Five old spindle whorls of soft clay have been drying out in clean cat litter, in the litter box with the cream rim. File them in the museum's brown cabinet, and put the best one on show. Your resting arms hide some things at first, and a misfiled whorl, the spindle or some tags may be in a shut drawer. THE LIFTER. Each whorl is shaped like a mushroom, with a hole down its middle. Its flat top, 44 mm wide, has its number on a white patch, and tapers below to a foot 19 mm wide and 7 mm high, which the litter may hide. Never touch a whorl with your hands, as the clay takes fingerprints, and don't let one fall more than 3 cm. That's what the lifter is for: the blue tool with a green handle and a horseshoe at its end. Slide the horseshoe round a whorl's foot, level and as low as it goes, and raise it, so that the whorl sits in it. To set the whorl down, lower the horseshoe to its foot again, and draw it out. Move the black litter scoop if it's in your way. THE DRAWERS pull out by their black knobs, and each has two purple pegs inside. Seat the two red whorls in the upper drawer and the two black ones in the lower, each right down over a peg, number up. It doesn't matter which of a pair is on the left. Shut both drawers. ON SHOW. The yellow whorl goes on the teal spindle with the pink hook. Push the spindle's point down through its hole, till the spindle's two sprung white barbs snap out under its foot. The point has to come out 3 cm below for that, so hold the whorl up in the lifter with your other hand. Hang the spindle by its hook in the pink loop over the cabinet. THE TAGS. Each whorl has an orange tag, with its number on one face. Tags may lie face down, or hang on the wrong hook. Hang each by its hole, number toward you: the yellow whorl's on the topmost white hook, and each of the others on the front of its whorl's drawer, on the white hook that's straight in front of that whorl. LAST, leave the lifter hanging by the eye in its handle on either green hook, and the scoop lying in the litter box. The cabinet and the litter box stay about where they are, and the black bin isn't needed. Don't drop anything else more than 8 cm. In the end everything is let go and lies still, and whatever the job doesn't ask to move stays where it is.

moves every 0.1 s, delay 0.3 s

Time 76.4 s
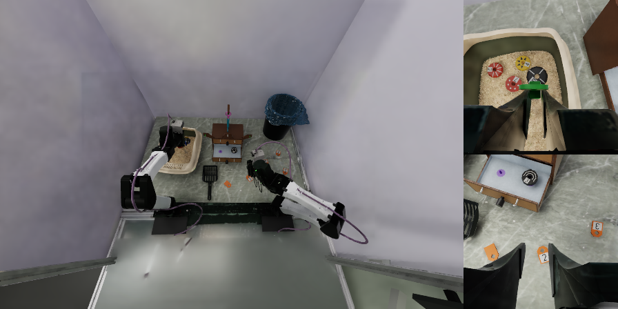C560 R535697349471550582594500533035 L432689395515547587598501482013

L556492452493513501490
L559498457494514501490
L561504470497514501490
L562509481499514500490
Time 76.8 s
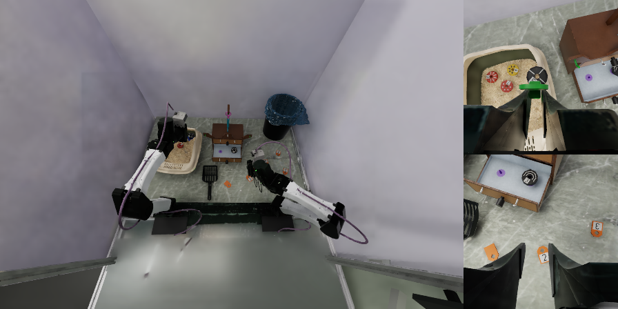C560 R535697349471550582594500533035 L448675383526549583595501469012

L560519493500513500490
L558531504500512500490
L546540515501508500490
L535543519501505499490
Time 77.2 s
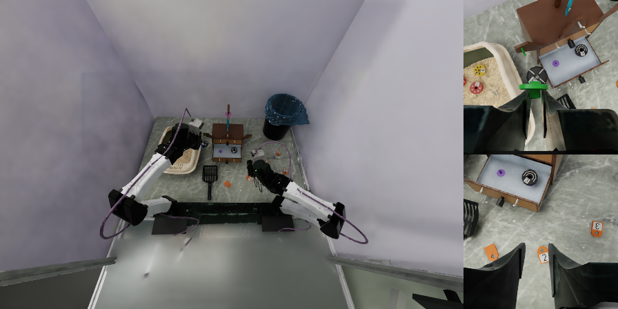C560 R535697349471550582594500533035 L470676373542551575587500451012

L523540523503501499490
L519534526504500498490
L517529525506500497490
L515528522506500496490
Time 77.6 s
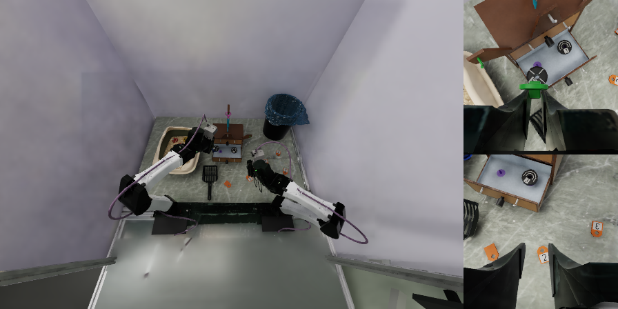C560 R535697349471550582594500533035 L482689376547555569583500444012

L510524516507500496490
L508520512507500495490
L505512509506500496490
L504505507505500497490
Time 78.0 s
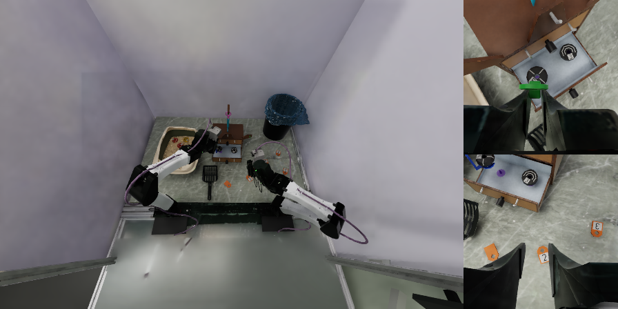C560 R535697349471550582594500533035 L486699382547553570583500444012

L503501505504500498490
L501502503503500498490
L501504502
L500505501
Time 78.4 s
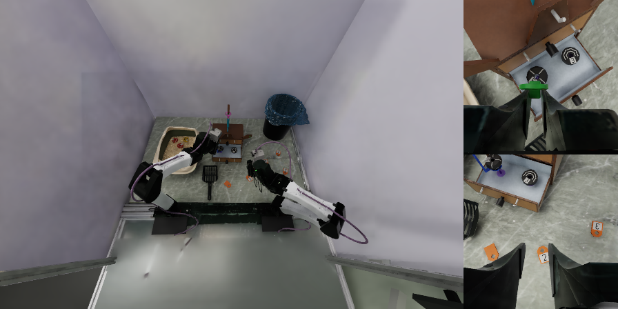C560 R535697349471550582594500533035 L487701384548549572583500444012

L499506500
L499505500
L499503501
hold
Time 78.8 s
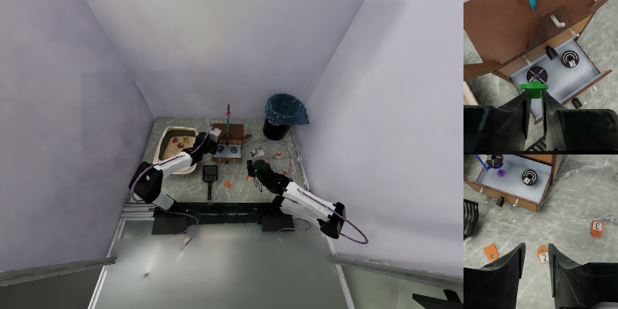C560 R535697349471550582594500533035 L487701384549548573583500444013

hold
hold
hold
L499502501
